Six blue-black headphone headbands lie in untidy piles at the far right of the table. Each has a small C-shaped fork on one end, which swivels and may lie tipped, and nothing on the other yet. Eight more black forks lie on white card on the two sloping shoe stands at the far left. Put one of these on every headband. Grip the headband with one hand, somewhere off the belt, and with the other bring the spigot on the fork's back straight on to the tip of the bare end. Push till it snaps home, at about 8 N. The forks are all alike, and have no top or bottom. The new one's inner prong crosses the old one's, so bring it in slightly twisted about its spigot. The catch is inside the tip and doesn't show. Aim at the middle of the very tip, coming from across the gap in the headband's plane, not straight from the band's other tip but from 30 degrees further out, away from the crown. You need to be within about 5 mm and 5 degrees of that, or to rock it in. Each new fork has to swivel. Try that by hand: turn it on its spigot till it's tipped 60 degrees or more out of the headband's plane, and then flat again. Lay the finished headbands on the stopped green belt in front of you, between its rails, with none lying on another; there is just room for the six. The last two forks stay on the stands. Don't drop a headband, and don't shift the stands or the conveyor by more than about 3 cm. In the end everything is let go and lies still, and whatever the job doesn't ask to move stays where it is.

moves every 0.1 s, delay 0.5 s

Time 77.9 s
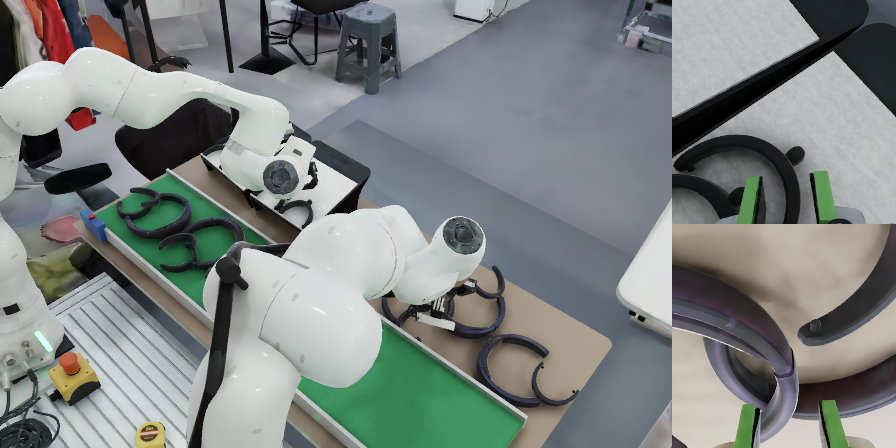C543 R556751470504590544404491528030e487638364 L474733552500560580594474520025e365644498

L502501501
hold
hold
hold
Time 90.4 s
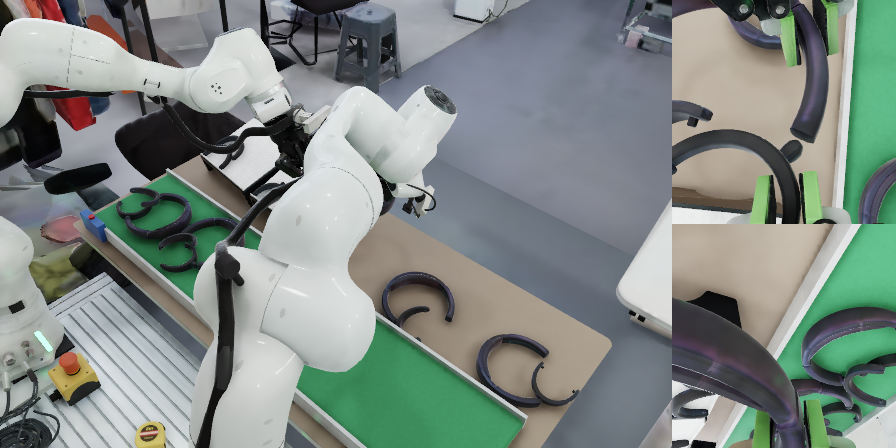C543 R507709489457588520465504406014e485639368 L491702504545584470447499415013e348632488

L499502501
L498495503
L498488502
L493477506500499501500
L488471511500497502500
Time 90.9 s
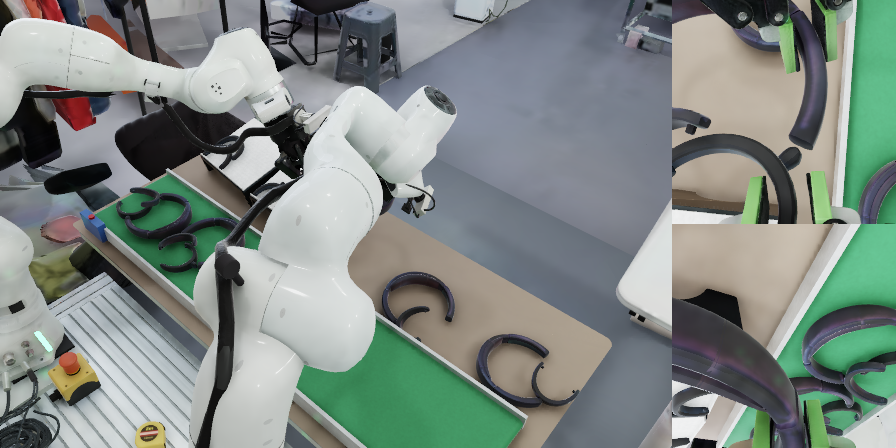C543 R506709489457588520465504406014e485639368 L491702503545584470447499415023e348632488

L478477522500491505500
L471486529500486507500
R499503491500495498490 L470500532500479509500
R498507483500490496490 L472508529500473510500
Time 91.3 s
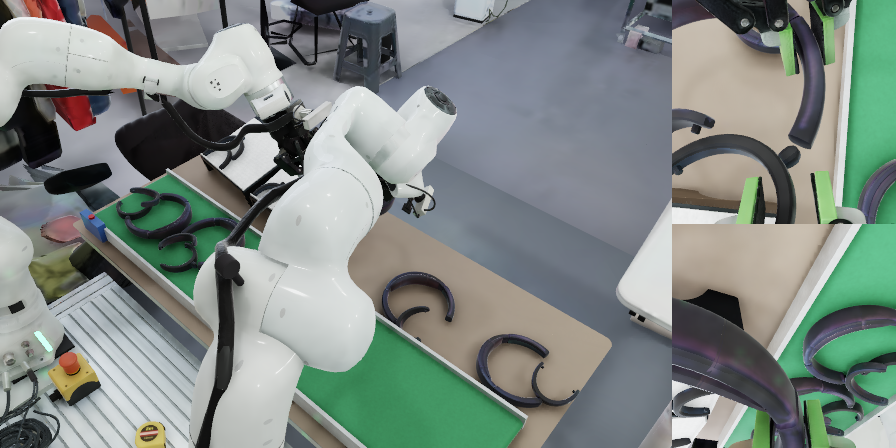C543 R507709489457588520465504407014e485639368 L491699504545584471447499415026e347632487

R496514465500481492490 L478514524502468510500
R494520453501474489490 L482515523503466509500
R493524443500470489490 L483515522504465507500
R493525443500469489490 L483515523504465505500
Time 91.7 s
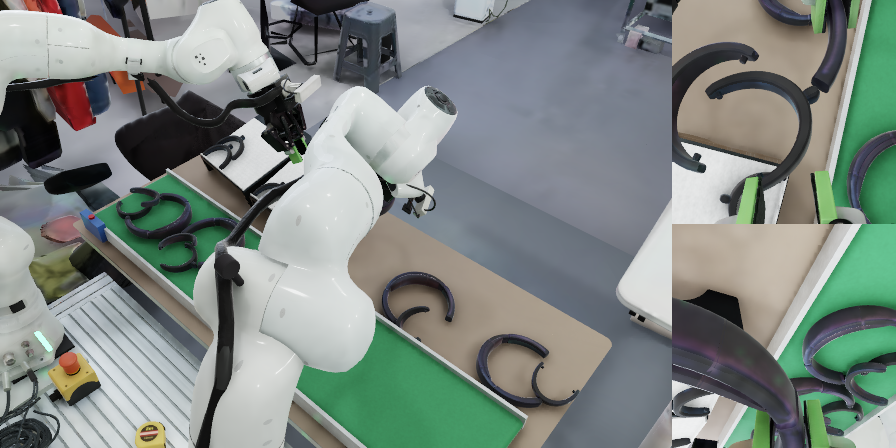C543 R507709489457588520466504406014e484639367 L482690514543587477463494407026e342630483

R494528446499470491490 L483515523505465502500
R494530450499473493490 L483515522505465500500
R496534456498478495490 L484514521506467498500
R497536460498481496490 L484512520506469497500
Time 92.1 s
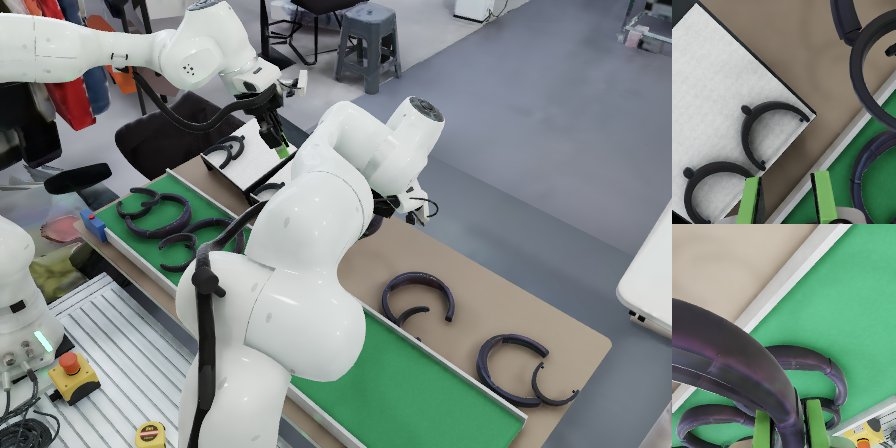C543 R505715473463593507499507400014e480634360 L472695524537593498512493401026e338628477

R497537471499485498490 L489508515505478497500
R498536478499490498490 L493506511504487498500
R500534490500495499490 L497503505502494499500
R500532497 L498501502
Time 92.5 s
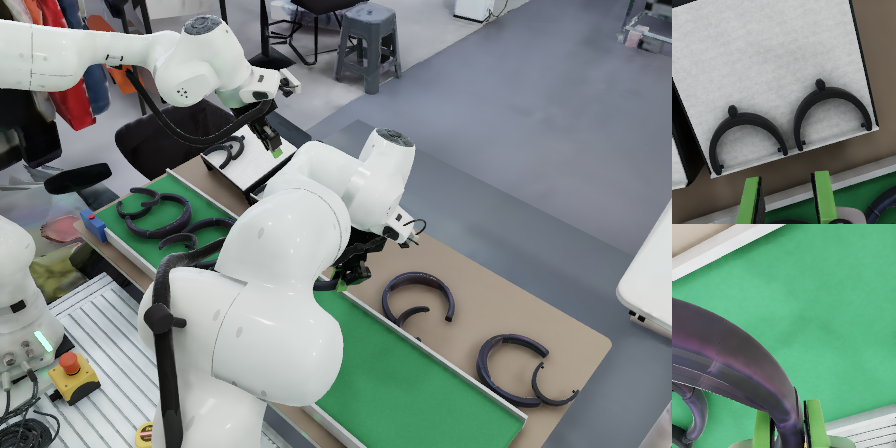C543 R501727450474596492542503409014e474629350 L465701534529593521561498421026e336627474

R501526502
R500520502
R500510502
R500506502
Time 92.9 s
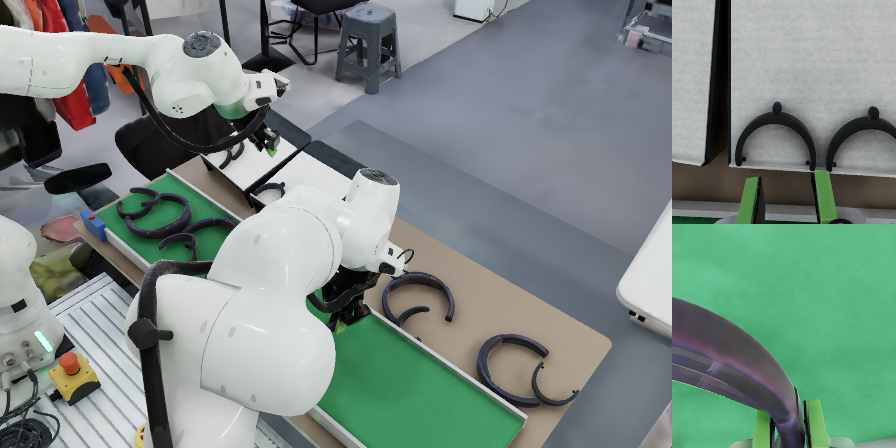C543 R500743437479597485559500419014e473628347 L461704539525591534581499441026e336627472

R500502502
R500501501
R499501501
hold
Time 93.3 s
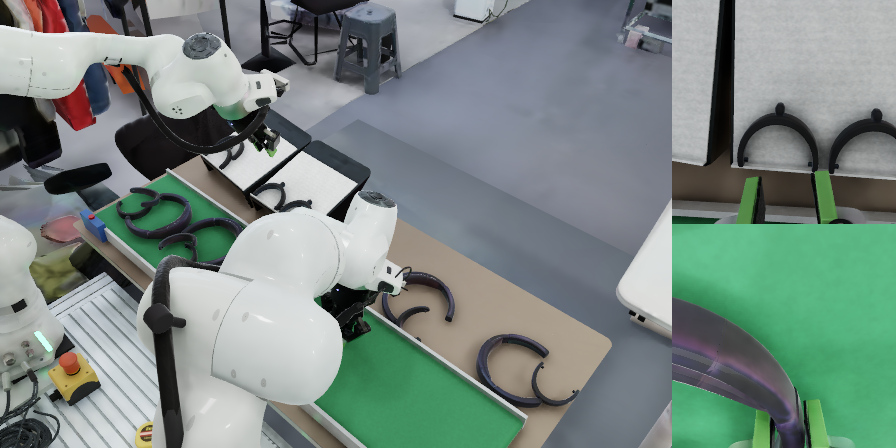C543 R500753437479597485559500419014e474629350 L461704539525591534581500442026e336627472

hold
hold
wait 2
R500500501500499500516 L500502501500498500500
R500499501500499500516 L500503501501496500500
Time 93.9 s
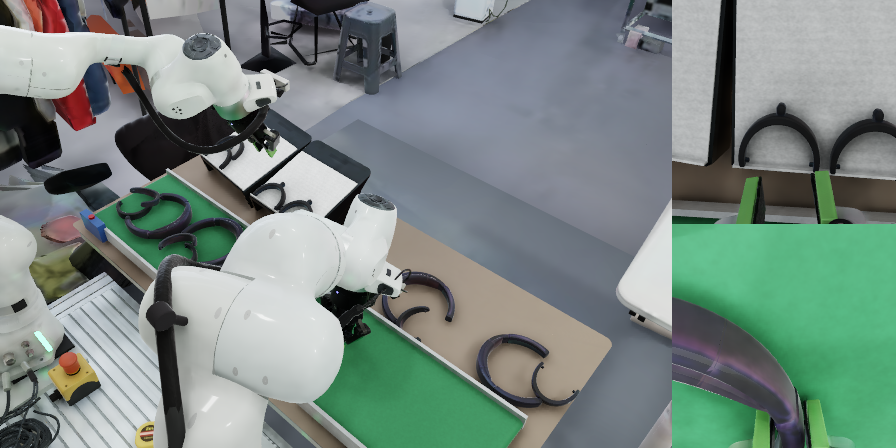C543 R500754437479597485559500419014e475629351 L461704539525591535581500442026e336627472

R501499501499500500516 L502506500502494500500
R501500499499500500508 L503508500503492499500
R501494500 L503511501504489498500
R502487500 L503512502505486497500
R507473502500498499500 L504514501506486497500
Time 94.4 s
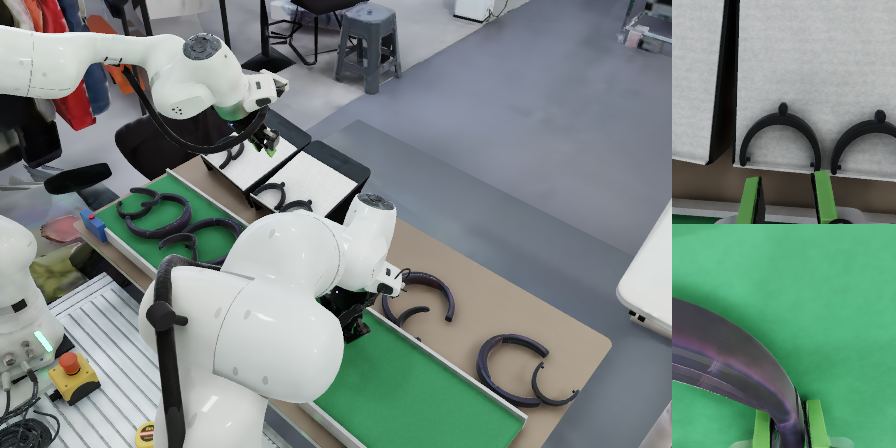C543 R500754437479597485560500420018e475629351 L461705539524590535583500444026e336627472

R512465504500496499500 L504514502506486497500
R525464512501489499500 L504513502507485496500
R536469518501484499500 L504513502507485496500
R546479524501480498500 L505514501508486495500
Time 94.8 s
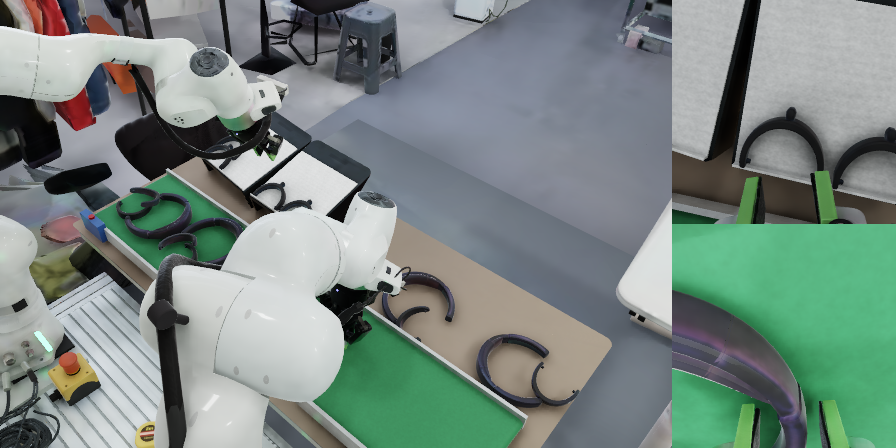C543 R500752438479597485560500420030e475629351 L461708539520588543590501457026e337628474

R550484527500477498500 L504514502508485494500
R552493528500477499500 L504515502508485493500
R553499528500476499500 L505515501509485493500
R554505529499476499500 L505515501510486492500
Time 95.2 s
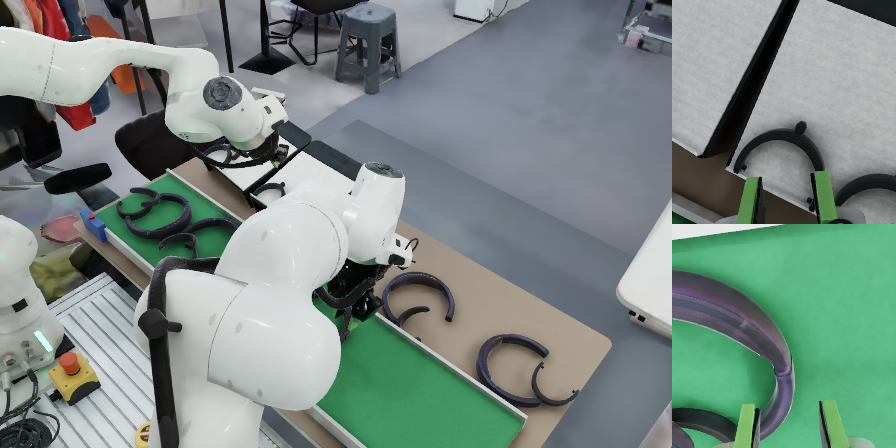C543 R507738442482597485569501427030e475629350 L462714540514582555598499478026e341629478

R553505530499476499500 L505516501510486492500
R551504529498476499500 L504513501508488493500
R551504527498477499500 L504511502507490494500
R543503524498480499500 L503507502505494495500
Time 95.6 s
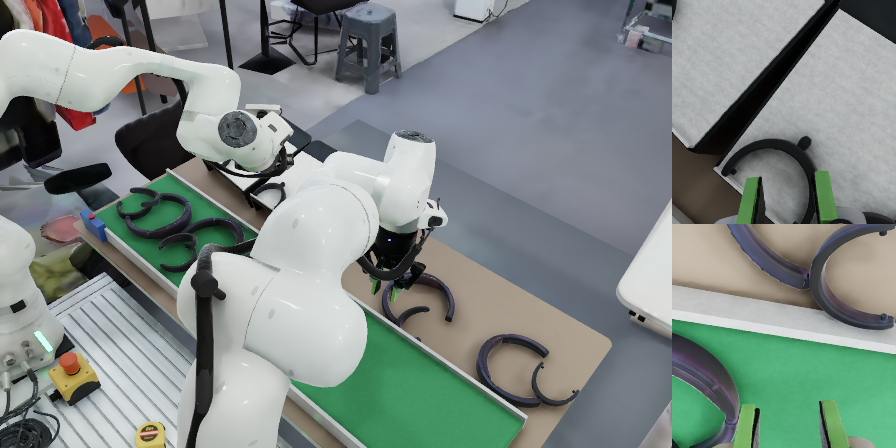C543 R528733453490598482589501455030e483636362 L462720541507574567600491500026e346631484

R538502521498483500500 L502506501504496497500
R526501513498489500500 L501503500
R516500509499494500500 L502502500
R506498503499497499500 L502501500
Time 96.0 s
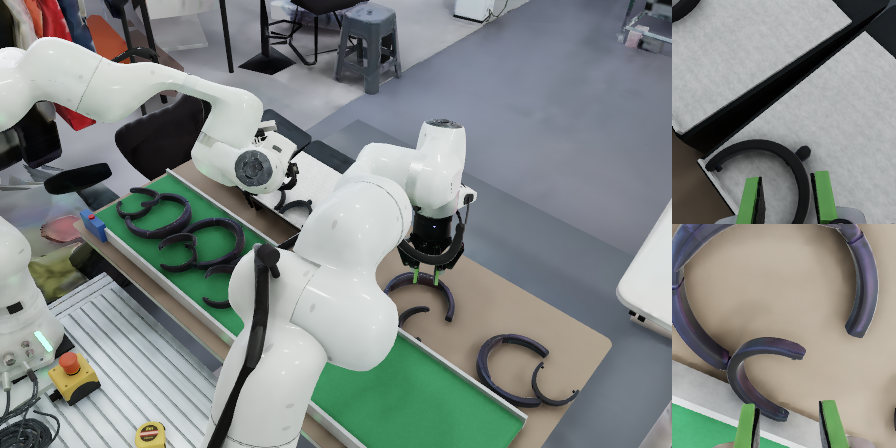C543 R551736465499598479599499490030e494649376 L463726541501564577596478517026e353635489

R502497500
R501498499 L501502499
R501499499 L501502500
R501500498
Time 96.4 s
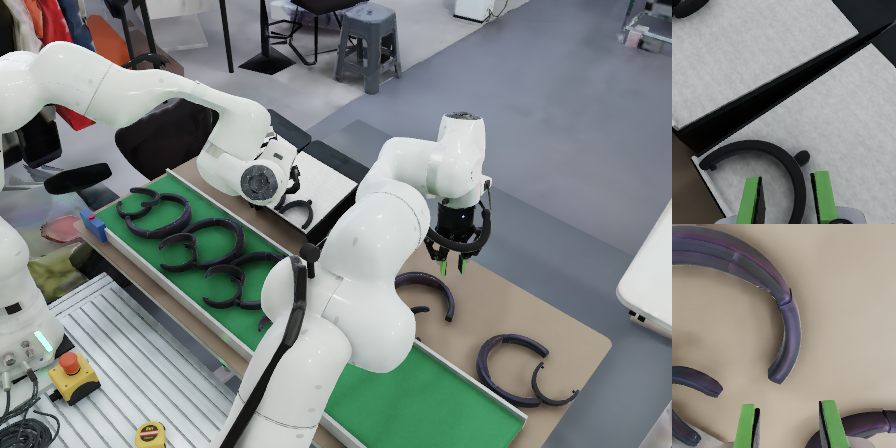C543 R564738473503597478599499511030e501664385 L464727541499560580594473521026e356636491

R501500499
hold
hold
hold
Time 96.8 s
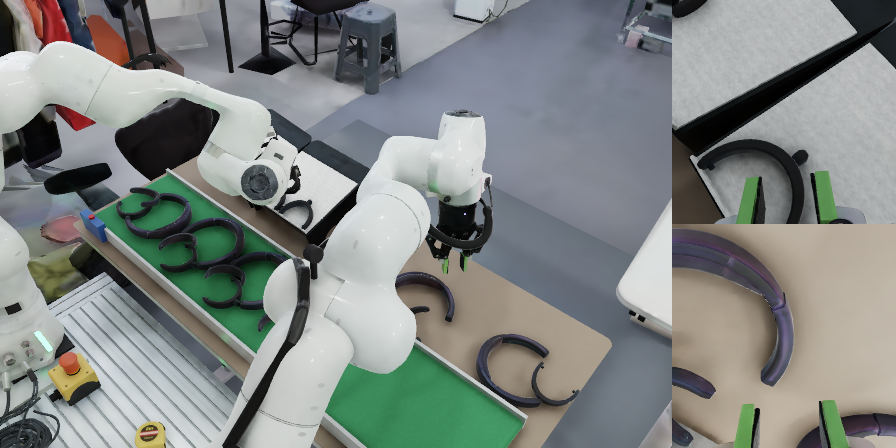C543 R565738474504597477599499513030e501666386 L464727541499560580594473521026e356637491

hold
R500507500 L501504501
R500514500501500501500 L502509503
R501530501 L504515506
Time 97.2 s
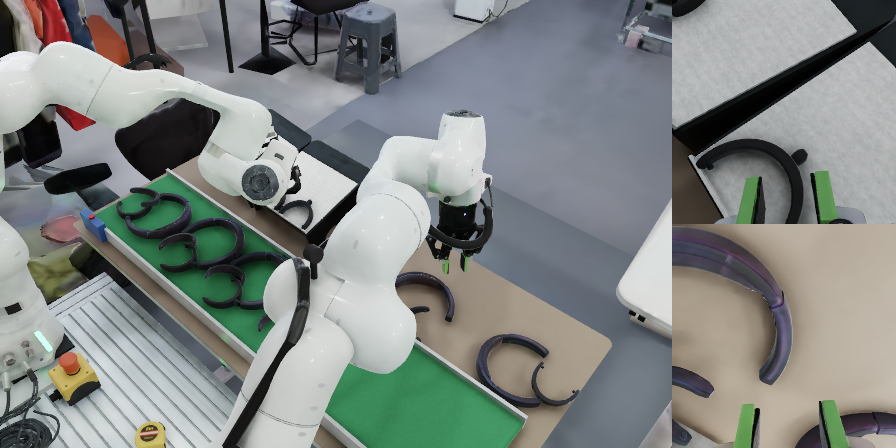C543 R565738473505597477599498513030e501666386 L464728541499560580594473521026e357637491

R501539501 L505518508
R500540501 L506518508
R500535500501501501500 L505516507
R501525498 L505513505
R501521499 L504512505
R499513500 L504509504
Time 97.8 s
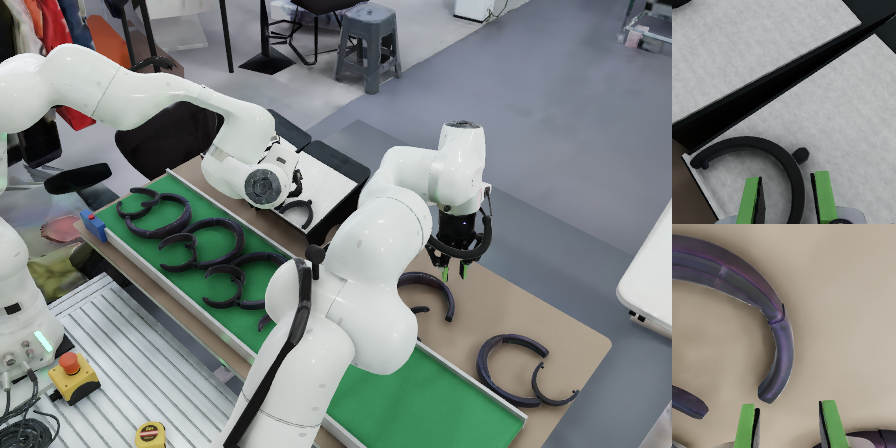C543 R565746473504597477599499513030e502666386 L465732543499560580594474521026e359639493

R499508501 L503506503
R500503500 L502502501
hold
hold
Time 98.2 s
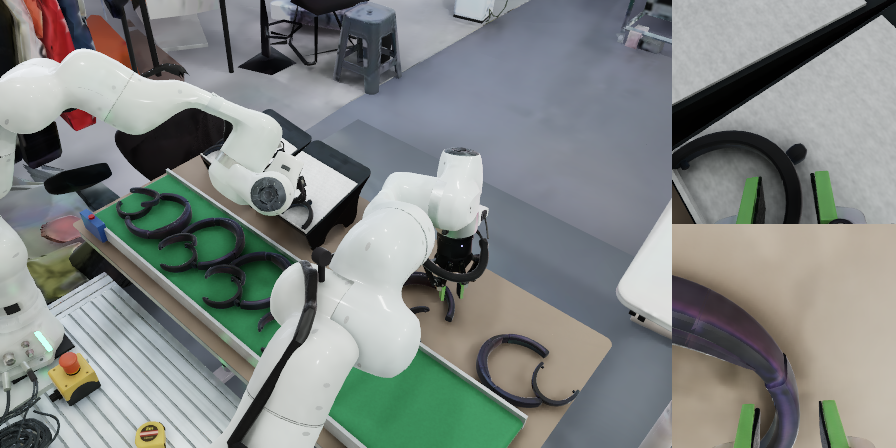C543 R566760473503597478599500512030e503669387 L467739545499560580594474521026e362642496

hold
hold
hold
hold
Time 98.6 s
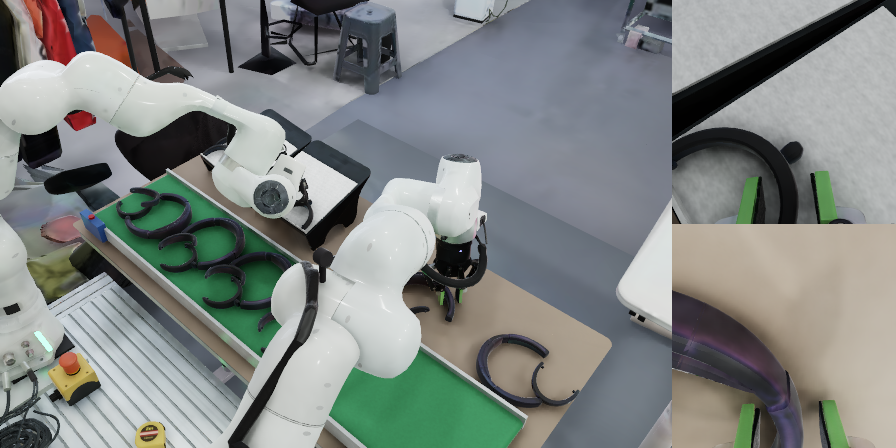C543 R565762473503597478599500512030e503669387 L468741546499560580594474521026e364643497

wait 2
R500500500500500500469 L499500500500501500474
R500500500500500500469 L499499500500501500474
R500499500500500500472 L499499500500500500478
R499499501500500500482 L500499500500500500486
R499499501500500500484 L500500499499500500486
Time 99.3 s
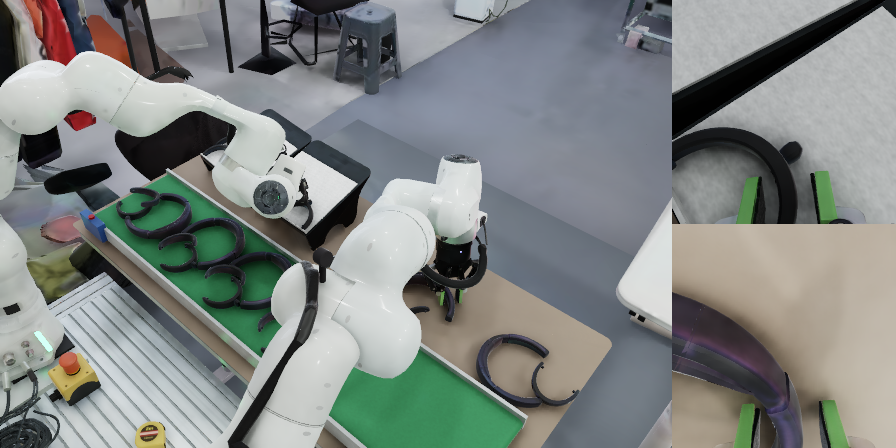C543 R565763473503598478599500512030e503669387 L468741546499560580594474521026e364643497

R500500500500500500484 L500500499500500500486
R500494500500500500484 L499495499
R500488500 L497490498
R499474500 L495478494498503503490
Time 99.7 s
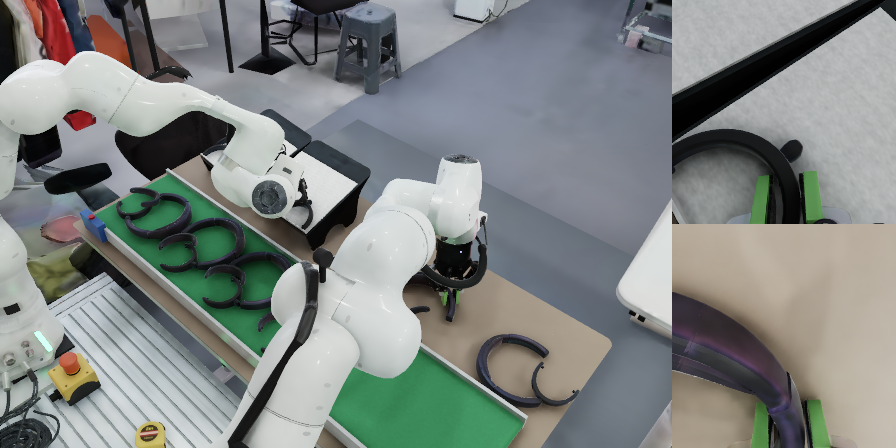C543 R565763473503598478599500512015e503669387 L468741547500560580594473521014e363643497

R497465500500501500490 L494470491496505505490
R490456502501506500490 L495462489492510509490
R483454503501510500490 L495462487490515513490
R475456505503517500490 L496462486488518514490
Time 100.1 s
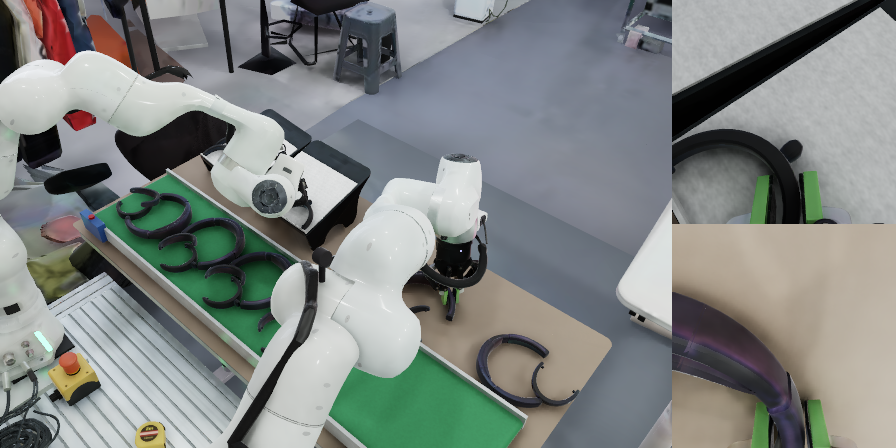C543 R565761473503598478599500512015e503668387 L468740546500560580594473521013e362642496

R470460507504523500490 L496463485487520515490
R466469507505530501490 L498464485487521514490
R464477507505535501490 L498464486488522513490
R463483507505537502490 L498472485488524512490
